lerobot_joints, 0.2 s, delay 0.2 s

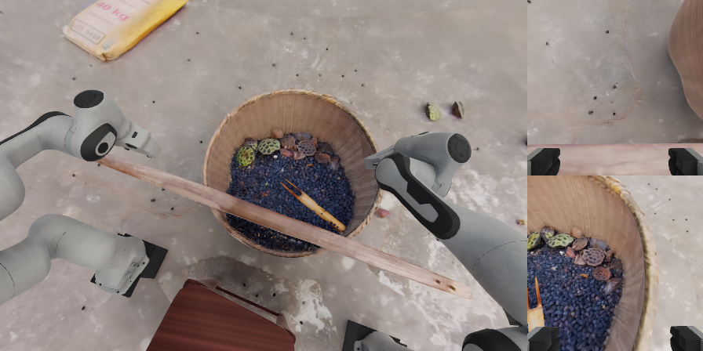R joints 16 5 4 -120 19 150 6, 598 -289 544, 35 31 -88, 70 -72 3, 78. L joints -1 -38 0 -158 1 121 44, 337 517 513, 2 1 -100, -1 -100 -1, 78. Camera 67 -46 1310, 38 13 -92, 33 -94 0
{"right_j1.pos": 16.3, "right_j2.pos": 5.1, "right_j3.pos": 4.1, "right_j4.pos": -119.9, "right_j5.pos": 19.2, "right_j6.pos": 149.9, "right_j7.pos": 6.0, "right_grip.pos": 99, "left_j1.pos": -0.5, "left_j2.pos": -37.8, "left_j3.pos": -0.2, "left_j4.pos": -157.6, "left_j5.pos": 0.9, "left_j6.pos": 120.8, "left_j7.pos": 44.2, "left_grip.pos": 100}

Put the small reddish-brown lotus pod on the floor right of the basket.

{"right_j1.pos": 23.8, "right_j2.pos": 15.4, "right_j3.pos": 2.0, "right_j4.pos": -110.8, "right_j5.pos": 2.1, "right_j6.pos": 150.3, "right_j7.pos": 33.6, "right_grip.pos": 100, "left_j1.pos": -0.5, "left_j2.pos": -37.8, "left_j3.pos": -0.2, "left_j4.pos": -157.6, "left_j5.pos": 0.9, "left_j6.pos": 120.8, "left_j7.pos": 44.2, "left_grip.pos": 100}
